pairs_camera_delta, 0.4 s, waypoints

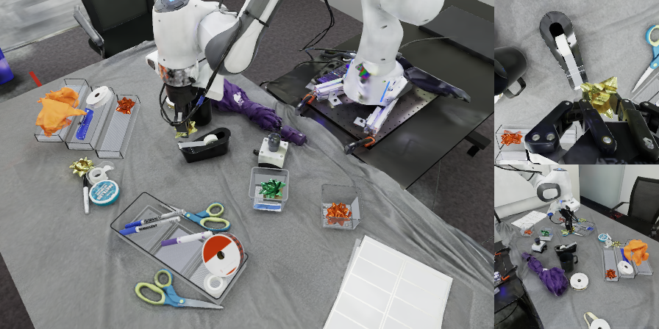R -163 -96 966, -5 64 77, 0 77 -64, 35. Camera 852, 0 -63 -78

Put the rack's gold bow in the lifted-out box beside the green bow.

position x=+151 y=+59 z=-55 rotation rx=+1.1 ry=+1.7 rz=-0.9 grip=-35
